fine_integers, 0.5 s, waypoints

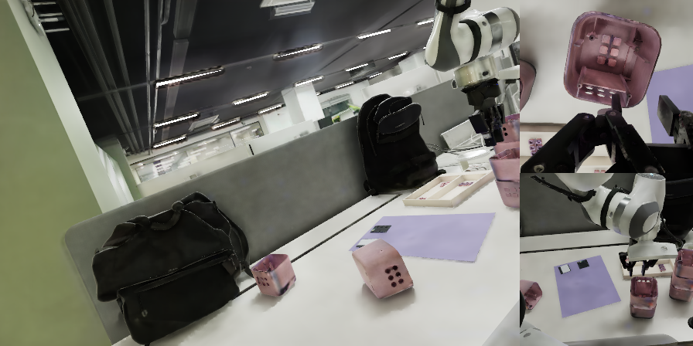R 389 -223 198, 0 5 -100, -13 99 5, 36. Camera -83 600 399, 95 -30 -7, -31 -88 -36
38905,-22252,19850,1974,-31326,-801,3605

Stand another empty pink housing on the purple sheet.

45649,-2595,17908,11085,-29620,-382,3613
